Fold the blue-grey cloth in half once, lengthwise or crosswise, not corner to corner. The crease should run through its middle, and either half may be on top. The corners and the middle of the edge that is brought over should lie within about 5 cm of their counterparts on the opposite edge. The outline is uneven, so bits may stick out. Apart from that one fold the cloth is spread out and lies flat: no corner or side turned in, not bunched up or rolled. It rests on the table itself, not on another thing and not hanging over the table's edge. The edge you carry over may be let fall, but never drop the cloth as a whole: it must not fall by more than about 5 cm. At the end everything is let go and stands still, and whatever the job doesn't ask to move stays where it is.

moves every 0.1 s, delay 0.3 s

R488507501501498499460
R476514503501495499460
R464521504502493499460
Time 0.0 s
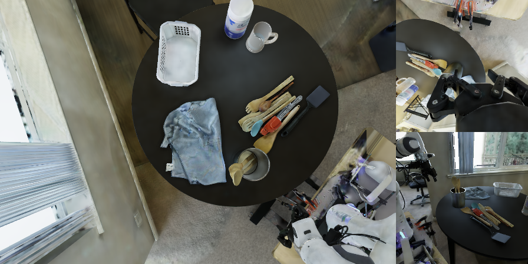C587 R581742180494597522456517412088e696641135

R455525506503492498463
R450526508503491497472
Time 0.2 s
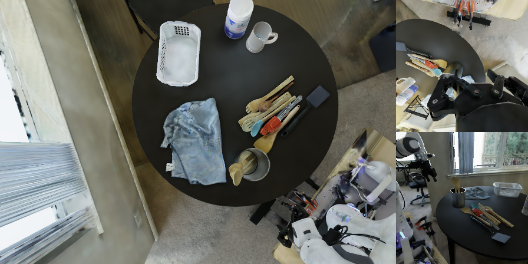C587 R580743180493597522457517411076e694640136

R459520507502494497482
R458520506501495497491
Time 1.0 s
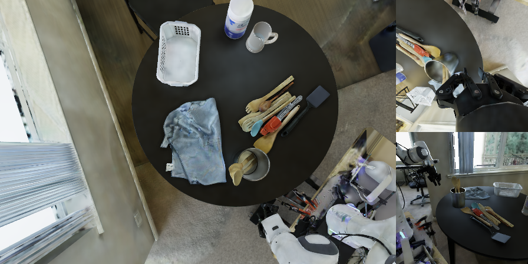C587 R560756183493596526473523407040e667634147

R459518504501495500500
R457520505500495500500
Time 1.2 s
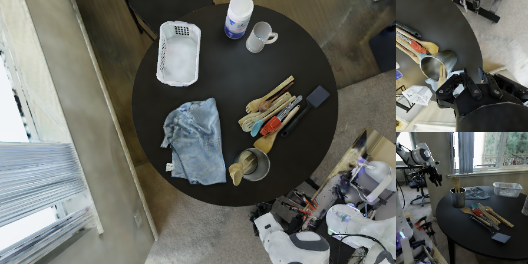C587 R556758183494596527476524406040e661634152

R455521507501494500500
R450522509502493500500
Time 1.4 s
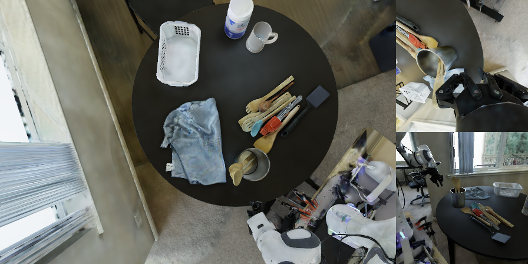C587 R551761184494596528480526406040e655635156

R459517506501496500500
R458519508500496499500
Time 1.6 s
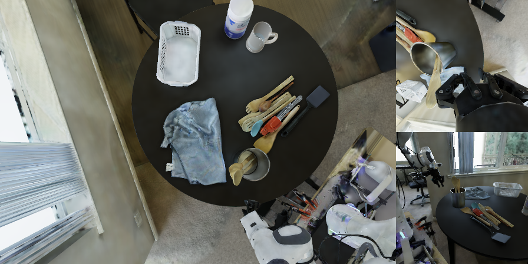C587 R546764185493596528483527405040e649636161

R457519512501495499500
R453520515503494498500
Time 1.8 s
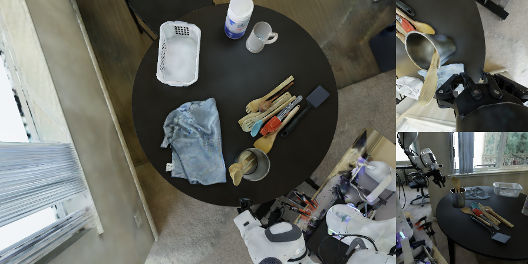C587 R540767185492595529487528405040e644638165

R463516513503496498500
R462518513503496497500
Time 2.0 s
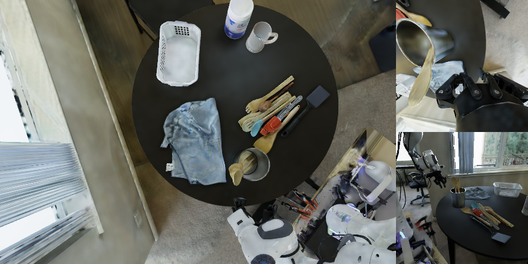C587 R534770186491595528491527404040e638641171

R460518515504495497500
R455518518504494497500
